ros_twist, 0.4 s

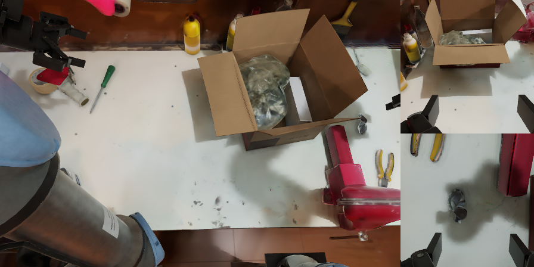R 497 -660 197, 19 19 -96, 5 98 20, 74. L 544 272 419, 12 -84 -53, -99 -13 0, 87. Camera 72 8 908, 44 -3 -90, -2 -100 2

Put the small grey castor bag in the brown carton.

right_twist: {linear: {x: -0.020, y: -0.026, z: -0.119}, angular: {x: 0.00, y: 0.00, z: 0.00}}
right_gripper: {position: 0.074}
left_twist: {linear: {x: 0.000, y: 0.000, z: 0.000}, angular: {x: 0.00, y: 0.00, z: 0.00}}
left_gripper: {position: 0.088}
